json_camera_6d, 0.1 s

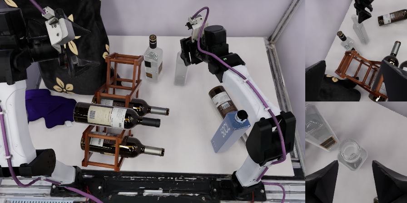R 139 -190 928, -39 -44 80, 89 -42 20, 55. L -166 -147 653, 90 -24 37, 31 94 -13, 84. Camera 981, -2 -45 -89
{"right": {"position": [0.139, -0.190, 0.928], "rotation": [-0.246, -0.793, -0.557, 0.885, -0.418, 0.204], "gripper": 0.055}, "left": {"position": [-0.166, -0.147, 0.653], "rotation": [0.315, -0.232, -0.920, 0.310, 0.942, -0.131], "gripper": 0.084}}

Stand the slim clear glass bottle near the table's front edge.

{"right": {"position": [0.129, -0.204, 0.927], "rotation": [-0.246, -0.773, -0.585, 0.886, -0.424, 0.189], "gripper": 0.055}, "left": {"position": [-0.166, -0.147, 0.653], "rotation": [0.316, -0.231, -0.920, 0.309, 0.942, -0.130], "gripper": 0.084}}
